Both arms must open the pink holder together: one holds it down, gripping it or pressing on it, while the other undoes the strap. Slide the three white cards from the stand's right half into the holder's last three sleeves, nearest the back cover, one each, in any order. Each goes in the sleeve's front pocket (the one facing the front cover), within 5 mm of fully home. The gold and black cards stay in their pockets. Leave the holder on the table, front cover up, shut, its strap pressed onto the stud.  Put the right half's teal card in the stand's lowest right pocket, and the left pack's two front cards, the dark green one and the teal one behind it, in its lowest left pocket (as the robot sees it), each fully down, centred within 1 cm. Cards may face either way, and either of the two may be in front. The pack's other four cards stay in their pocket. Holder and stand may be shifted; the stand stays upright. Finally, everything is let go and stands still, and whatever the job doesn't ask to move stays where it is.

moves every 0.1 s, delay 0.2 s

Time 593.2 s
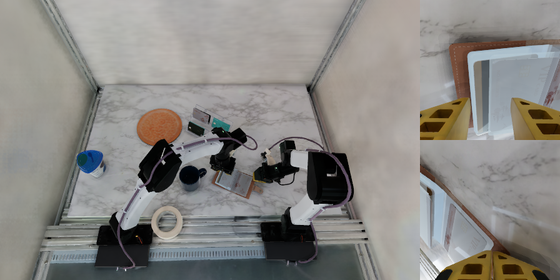C559 R552739346435576500576565503000 L521733353509599492592489462031

R500504497 L533482473498501491500
R500504497 L537484471498501490500
R500504497 L538487476499499489500
R500504497 L536491483500499489500
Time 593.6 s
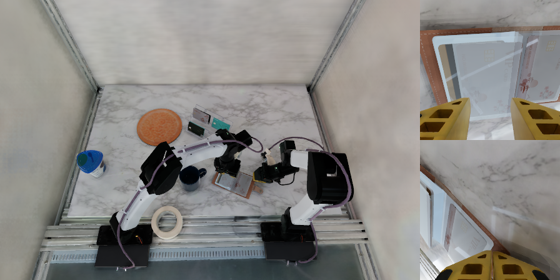C559 R552739346435576500576565503000 L528730346513599489590484460031

R500504497 L529493490501498491500
R500504497 L525498494501498492500
R500504497 L523502496502498494500
R500504497 L520505497501499495500
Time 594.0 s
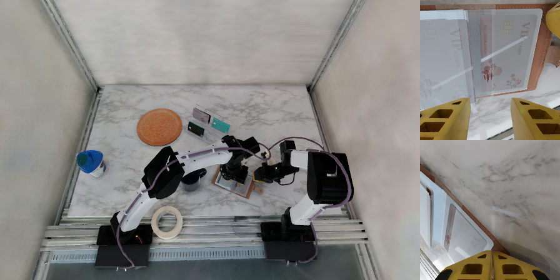C559 R552739346435576500576565503000 L534729340518598488590479461031

R500504497 L517508498501500496500
R500504497 L515507500501500496500
R500504497 L514506501502500496500
R500504497 L514506501502500496500
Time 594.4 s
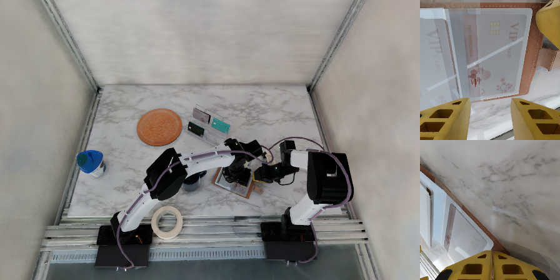C559 R552739346435576500576565503000 L537731339518597488590478462031

R500504497 L513507500502500496500
R500504497 L512509500502500496500
R500504497 L510507500502500497500
R500504497 L508506499
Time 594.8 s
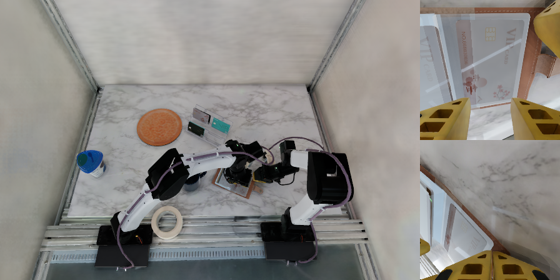C559 R552739346435576500576565503000 L538733339520597488589477462031

R500504497 L505507499
R500504497 L505506499
R500504497 L505505499
R500504497 L505505499
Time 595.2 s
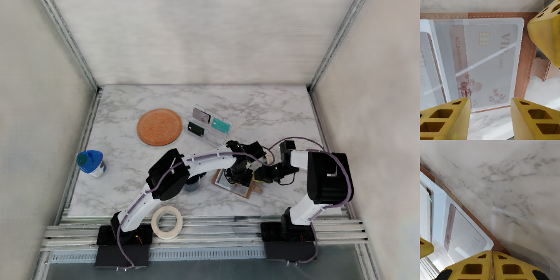C559 R552739346435576500576565503000 L539733339521597489589476462031

R500504497 L503504499
R500504497 L501504500
R500504497 L499503501
R500504497 L499502501
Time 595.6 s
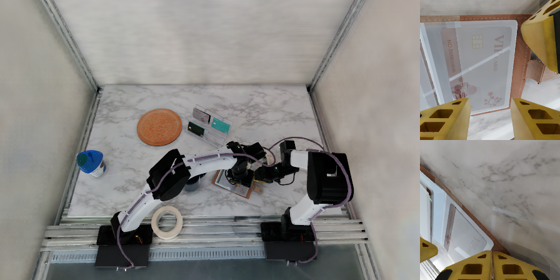C559 R552739346435576500576565503000 L541734339522597489589475461031

R500504497 L498502501
R500504497 L498501500
R500504497
R500504497
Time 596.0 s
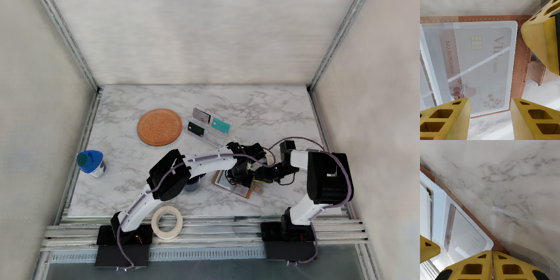C559 R552739346435576500576565503000 L541734339522597489589475461031

R500504497
R500504497 L497501501
R500504497 L495502503
R500504497 L495501503
R500504497 L497500504500499500500
R500504497 L499499504
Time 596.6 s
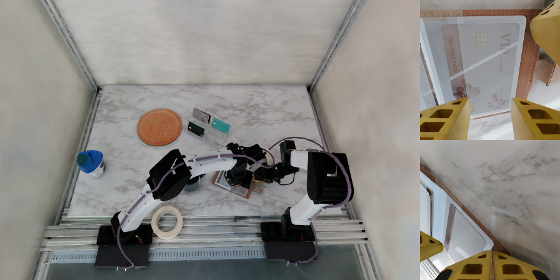C559 R552739346435576500576565503000 L539736338521597488589476462031

R500504497 L499500503
R500504497 L500502503
R500504497 L500503503
R500504497 L501503503
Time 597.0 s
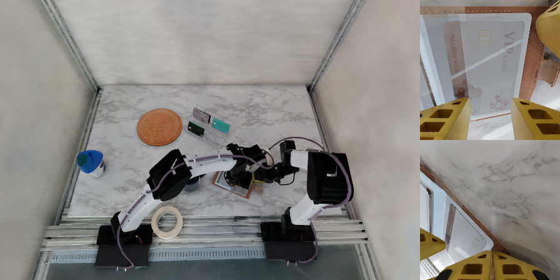C559 R552739346435576500576565503000 L539737338521597488589476462031

R500504497 L501503503
R500504497 L501503503
R500504497 L501503503
R500504497 L501503503
R500504497 L501503503
R500504497 L501503503
R500504497 L501503503
R500504497 L501502503
R500504497 L502502502499500498500
R500504497 L503502501499500496500
R500504497 L503501501498500495500
R500504497 L504501500498500494500
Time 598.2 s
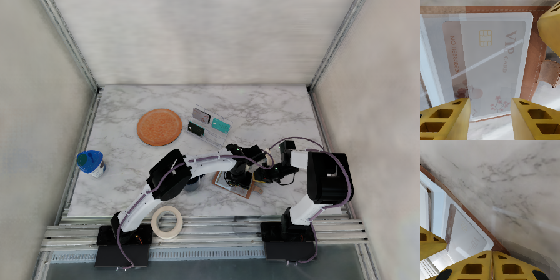C559 R552739346435576500576565503000 L539737338521597488589476462031

R500504497 L505501499498500493500
R500504497 L506500499498500493500
R500504497 L506501499499501494500
R500504497 L506501499499501496500
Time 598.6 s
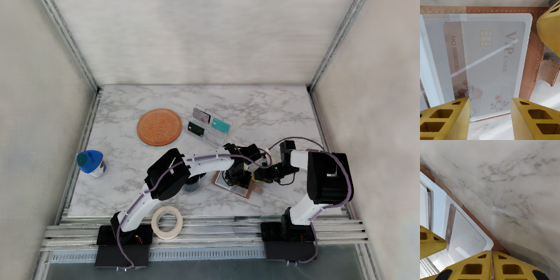C559 R552739346435576500576565503000 L539737338526596486588471463031

R500504497 L506501499500501497500
R500504497 L506501499500501497500
R500504497 L506501499500501497500
R500504497 L506501499500501497500
R500504497 L506501499500501497500
R500504497 L506501499500501497500
R500504497 L506501498500501497490
R500504497 L506500498500501497490
R500504497 L507500498500501497495
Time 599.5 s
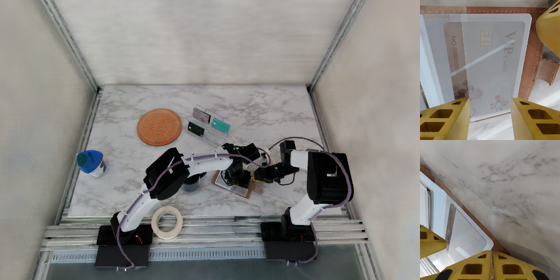C559 R552739346435576500576565503000 L539737338526595486588470464027

R500504497 L508499499501501496500
R500504497 L508498499501501496500
R500504497 L509498499501501496500
R500504497 L508498499501501496500
R500504497 L508498499501501496500
R500504497 L508498499501501496500
R500504497 L508498499501501496500
R500504497 L508498499501501496500
R500504497 L508498499501501496500
R500504497 L508498499501501496500
R500504497 L509498499501501496500
R500504497 L508497499499501493500
R500504497 L508497499498501490500
R500504497 L508496498497501488500
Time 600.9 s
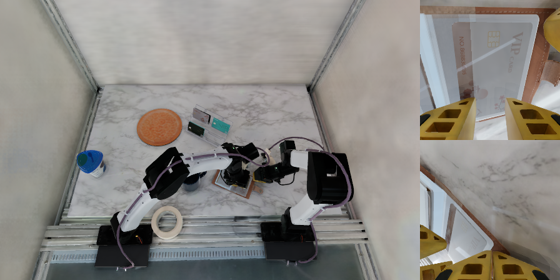C559 R552739346435576500576565503000 L538737339526595485589470464022

R500504497 L508496497496502487500
R500504497 L508496496496503486500
R500504497 L507495496496503486500
R500504497 L507495496497503486500
